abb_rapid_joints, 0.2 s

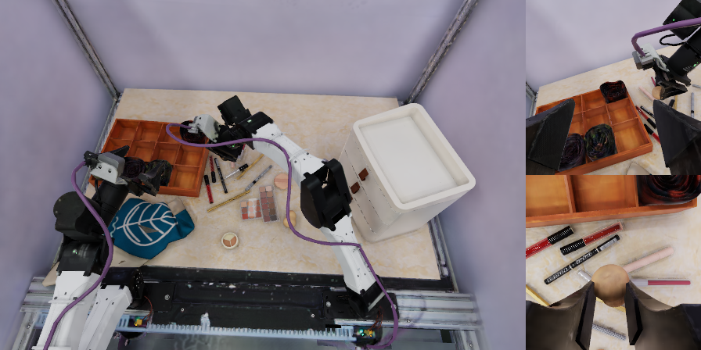R joints 41 136 127 -44 -16 -37, 424 97 98, 22 59 -78, 97 -18 14, 30. L joints 1 27 27 8 21 6, 274 259 292, 94 -33 11, -31 -94 -15, 89. Camera -107 -40 894, 50 1 -87, 4 -100 1
T_ROB_R: MoveAbsJ [40.9,136.3,126.6,-44.4,-16.4,-37.0], vmax, fine, tool0;
T_ROB_R: g_MoveTo 29.8;
T_ROB_L: MoveAbsJ [0.8,27.5,27.0,8.4,20.5,6.0], vmax, fine, tool0;
T_ROB_L: g_MoveTo 89.0;

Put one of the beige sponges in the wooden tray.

T_ROB_R: MoveAbsJ [46.2,136.6,128.3,-34.1,-25.1,-27.8], vmax, fine, tool0;
T_ROB_R: g_MoveTo 0.0;
